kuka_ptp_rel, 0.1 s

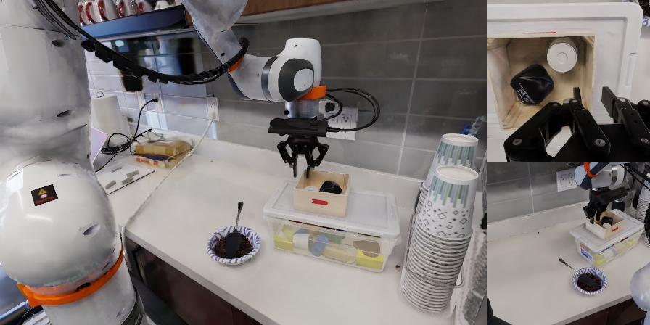R joints -12 9 6 -127 -2 136 -21, 552 -34 199, 1 -1 -100, -29 96 -1, 32. Camera -51 -382 540, 67 63 -40, 66 -75 -7

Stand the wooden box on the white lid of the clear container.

PTP_REL {A1 -0.01, A2 -2.75, A3 -0.03, A4 -2.16, A5 0.44, A6 -0.62, A7 -0.31}
GRIP(31.7)
